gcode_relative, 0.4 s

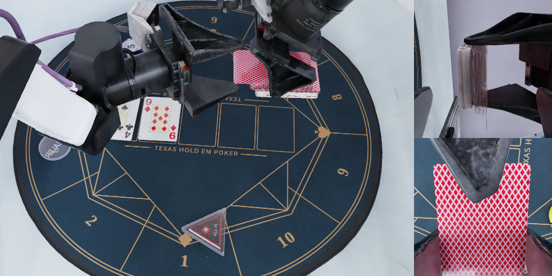R 388 -58 142, -3 56 -83, 100 2 -2, 63. L 392 3 147, 49 -87 -3, 0 -3 100, 85. Camera -127 16 731, 56 2 -83, 4 -100 0

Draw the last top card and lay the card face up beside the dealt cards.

T1 G91 G1 X0.0 Y0.0 Z0.0 A0.0 B0.0 C0.0 S56.3
T2 G91 G1 X0.0 Y0.0 Z0.0 A0.0 B0.0 C0.0 S31.7
